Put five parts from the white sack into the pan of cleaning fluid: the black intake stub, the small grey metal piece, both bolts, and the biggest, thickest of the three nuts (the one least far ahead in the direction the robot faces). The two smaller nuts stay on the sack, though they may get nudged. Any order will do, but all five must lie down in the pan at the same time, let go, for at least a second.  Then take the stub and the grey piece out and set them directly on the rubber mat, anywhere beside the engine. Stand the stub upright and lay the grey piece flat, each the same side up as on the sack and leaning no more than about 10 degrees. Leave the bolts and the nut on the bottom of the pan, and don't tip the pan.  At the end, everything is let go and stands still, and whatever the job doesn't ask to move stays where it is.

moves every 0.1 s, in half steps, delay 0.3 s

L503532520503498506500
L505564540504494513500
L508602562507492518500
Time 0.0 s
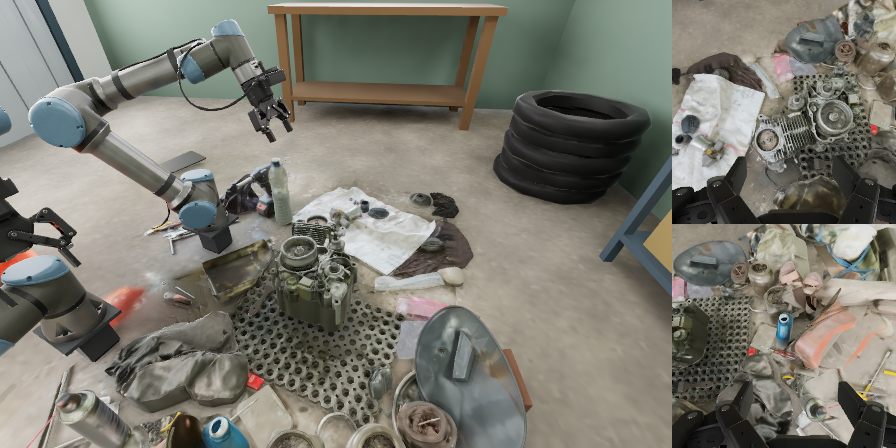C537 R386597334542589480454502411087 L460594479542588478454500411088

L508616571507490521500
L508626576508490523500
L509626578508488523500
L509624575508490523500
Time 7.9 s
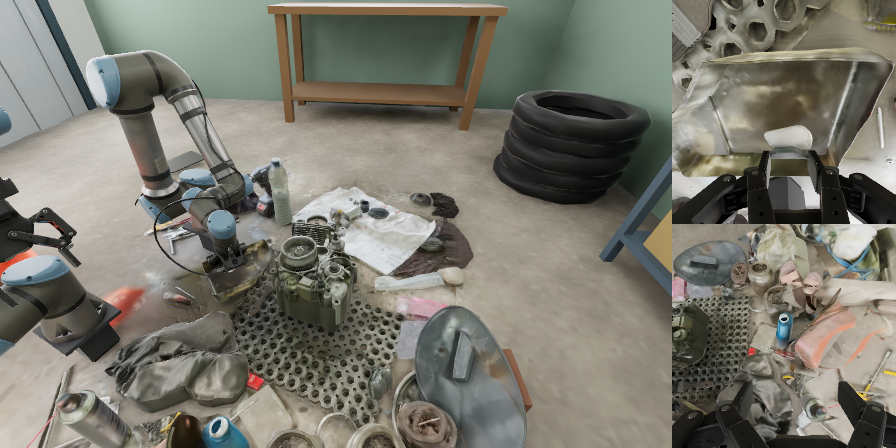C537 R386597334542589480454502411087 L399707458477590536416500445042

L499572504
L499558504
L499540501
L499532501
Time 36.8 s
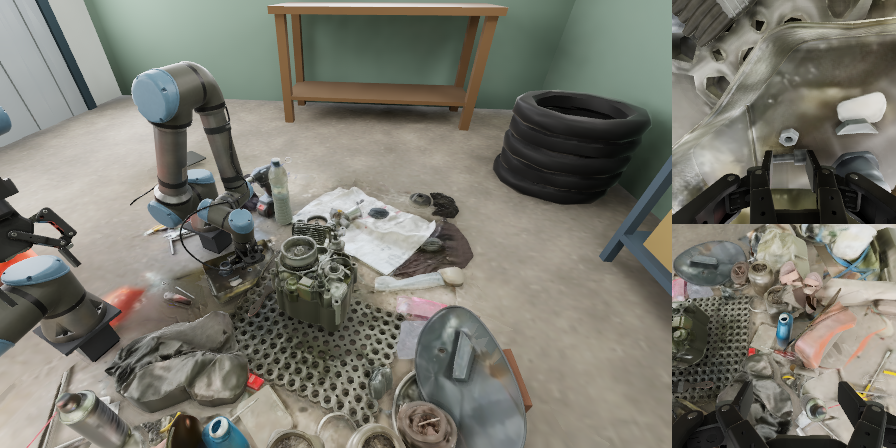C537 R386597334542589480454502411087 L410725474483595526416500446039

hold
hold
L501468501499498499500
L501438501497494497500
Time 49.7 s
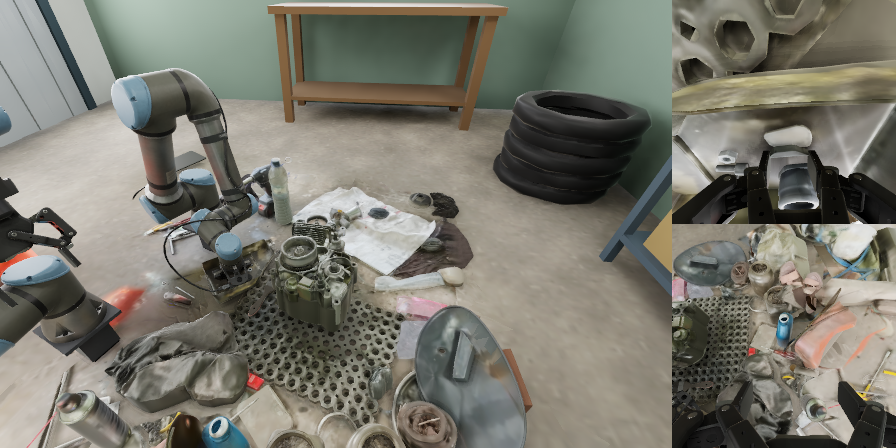C537 R386597334542589480454502411087 L399724460475588540414499448042

L526382418499510499490
L539416380499518499490
L545448366499524499490
L548484352500528500490
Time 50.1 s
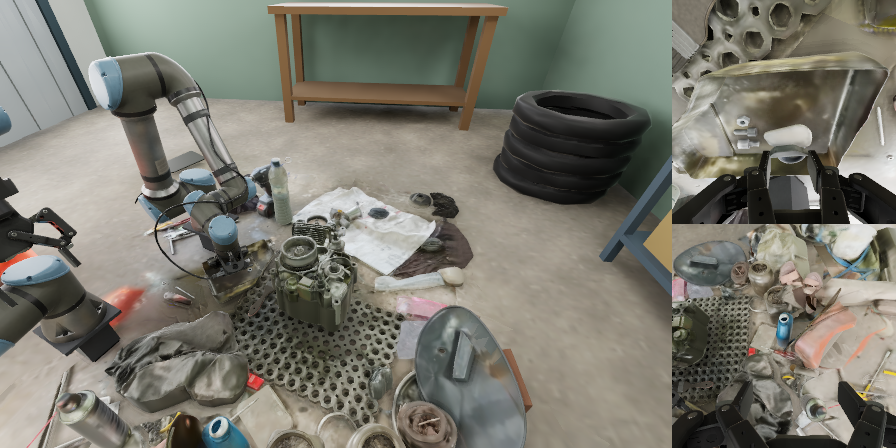C537 R386597334542589480454502411087 L401704454476588540414500449042

L548498352500528500490
L555508353500528500490
L565508358500528500490
L580506368500528500490
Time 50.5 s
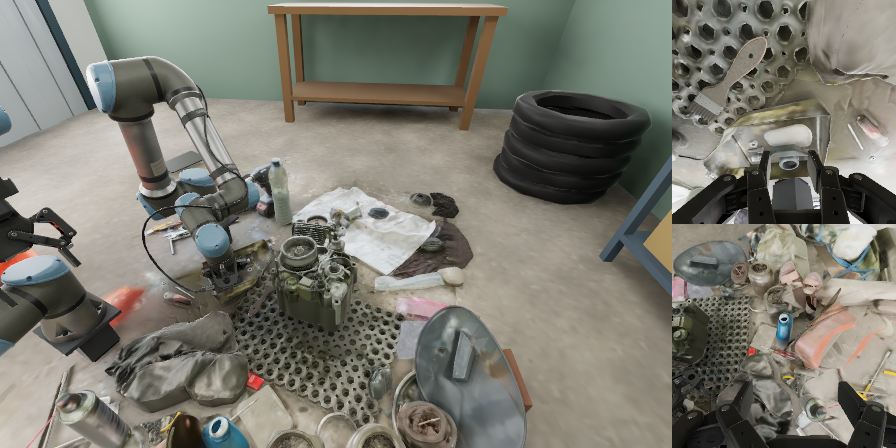C537 R386597334542589480454502411087 L409695430483589543407500463042

L593508375500528500490
L608508391500528500490
L618508401500528500490
L631510416500528500490
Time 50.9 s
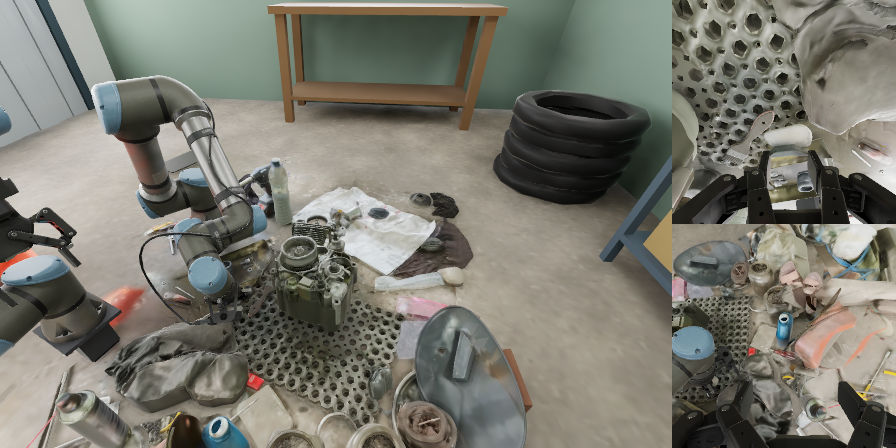C537 R386597334542589480454502411087 L422696404491589545402500480042

L638514426500526500490
L636538439500526500490
L631558444500524500490
L598590463501514499490
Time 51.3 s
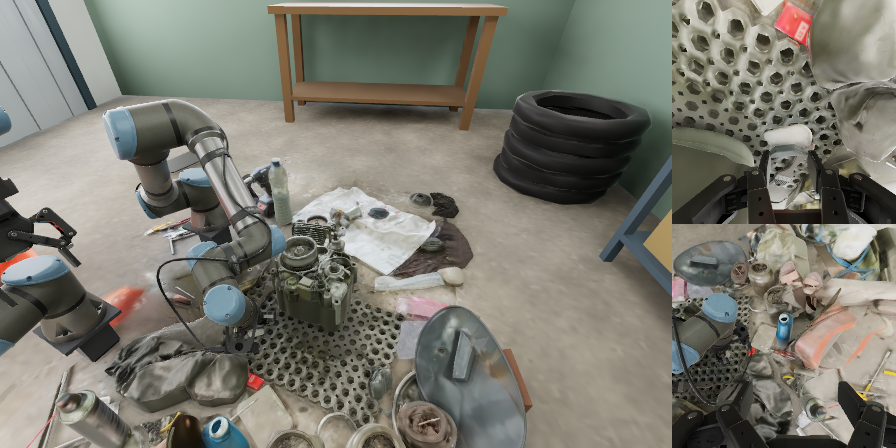C537 R386597334542589480454502411087 L444698386499589546400500498042

L569606477
L530600493
L516580499
L503554503
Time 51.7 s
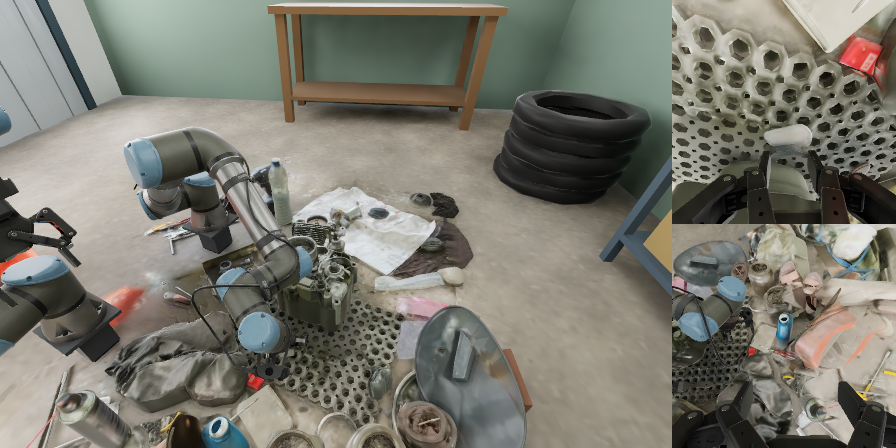C537 R386597334542589480454502411087 L465709377505589546400500510042

L500546503
L501524501500500500514
L500512500500500500512
L500502500500500500512
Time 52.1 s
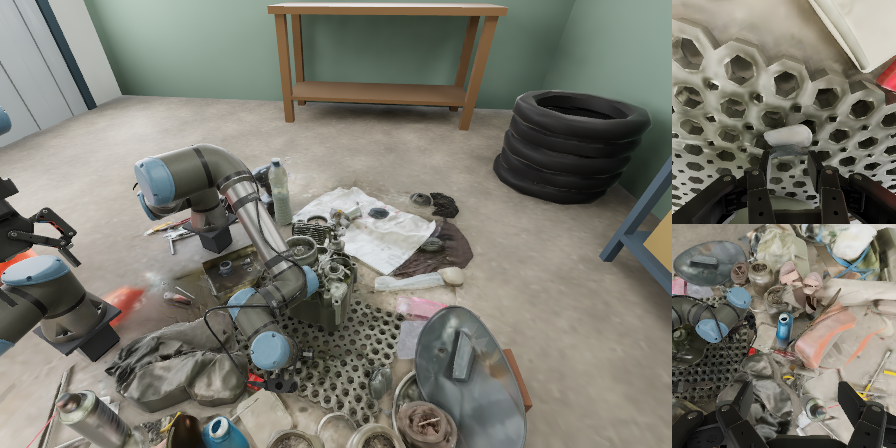C537 R386597334542589480454502411087 L468723377505589546400500510042

L499502501500500500508
hold
hold
hold
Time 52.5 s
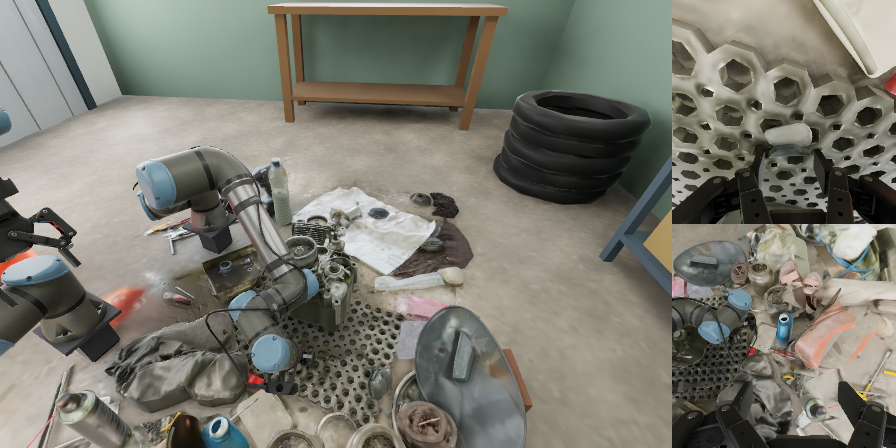C537 R386597334542589480454502411087 L468725377505589546400500510054

hold
L500468500
L499438501
L480396508
L462378515
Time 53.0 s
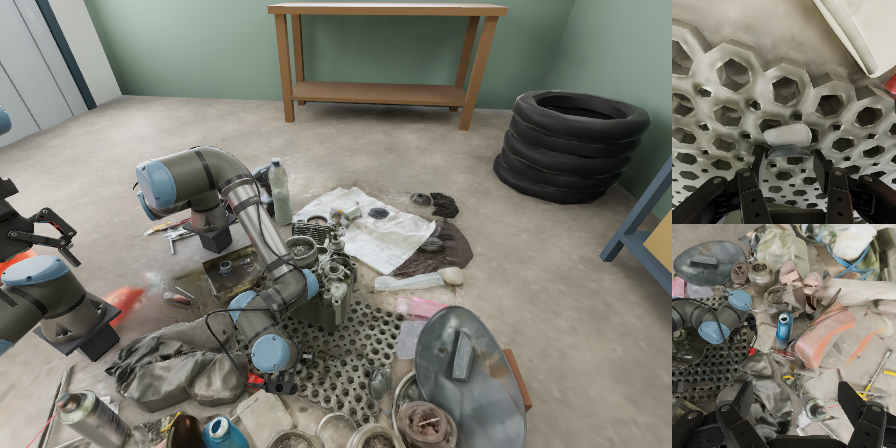C537 R386597334542589480454502411087 L468725377505589546400500510054

L425384532500494500514
L403404542500486500514
L378442553500480500514
L372464556500478500500
